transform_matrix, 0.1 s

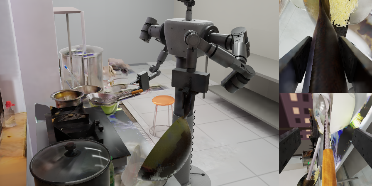R 31 -550 160, 98 -1 -22, -22 -4 -97, 72. L 550 470 443, 0 -2 -100, 28 -96 2, 34. Base. Head -15 48. Camera 1556 1255 969, -62 -70 -34, -75 66 0
right matrix: -0.001 -0.220 0.975 0.031 -0.999 -0.041 -0.010 -0.550 0.042 -0.975 -0.220 0.160; gripper: 0.072
left matrix: 0.961 0.276 -0.002 0.550 0.276 -0.961 -0.018 0.470 -0.007 0.017 -1.000 0.443; gripper: 0.034
base: 0.000 0.000 0.000
head: -0.260 0.835

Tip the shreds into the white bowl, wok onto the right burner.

right matrix: -0.001 -0.219 0.976 0.031 -0.999 -0.041 -0.010 -0.550 0.042 -0.975 -0.219 0.160
left matrix: 0.961 0.277 -0.017 0.554 0.277 -0.961 0.012 0.460 -0.013 -0.016 -1.000 0.447; gripper: 0.000
head: -0.259 0.833
